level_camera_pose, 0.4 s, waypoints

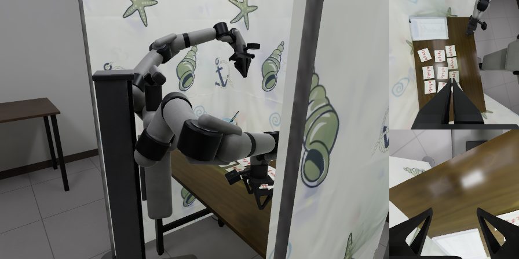R 207 537 789, -1 100 -2, -19 2 98, 89. L 221 187 1215, 12 83 -55, -90 -14 -41, 3. Base. Camera 616, 0 34 94, 100 0 0
R552634447499600498481502598089 L555547554512583445410486459003 B500500500

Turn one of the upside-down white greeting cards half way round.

L555547554512583445410486459002 B519501487
